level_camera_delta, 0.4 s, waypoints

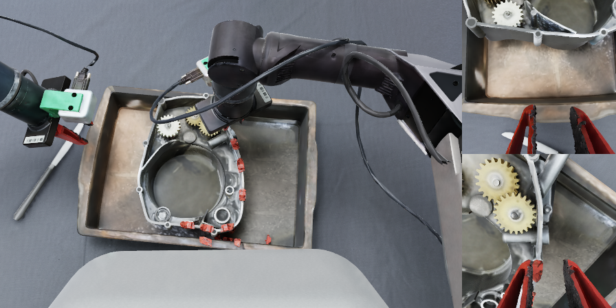R 33 747 316, 3 100 4, 88 -4 47, 21. L -211 734 293, 51 85 -7, -15 1 -99, 29. Camera 885, 4 94 33, 100 -4 0

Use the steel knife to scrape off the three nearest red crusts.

R497500500500500500501 L430512474506410473501
